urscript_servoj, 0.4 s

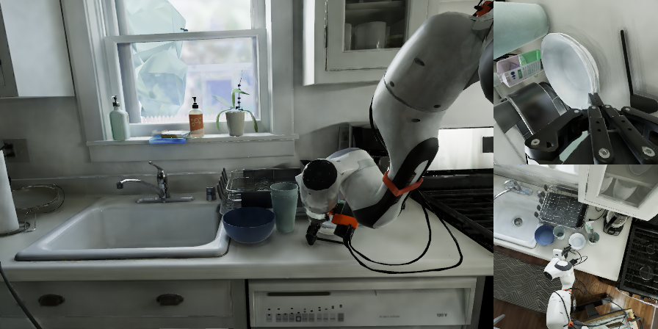R joints 52 45 -45 -110 -55 162 47, 708 60 53, 57 -52 -64, -21 66 -72, 2. Camera 55 666 439, 85 -47 -22, -49 -87 -4
servoj([0.9111, 0.7933, -0.7939, -1.9246, -0.9684, 2.8272, 0.8251])
rq_move(250)

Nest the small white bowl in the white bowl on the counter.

servoj([0.9175, 0.7883, -0.7964, -1.9305, -0.9700, 2.8235, 0.8270])
rq_move(209)
